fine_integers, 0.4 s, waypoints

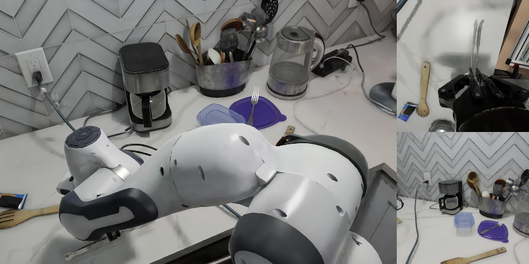R 341 258 55, 1 -1 -100, -98 -19 -1, 14. Camera -231 202 896, 70 -21 -68, -29 -96 0
34062,25825,5512,-24220,19979,-187,1363

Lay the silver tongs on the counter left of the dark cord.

34302,27146,2467,-24010,20334,6,15
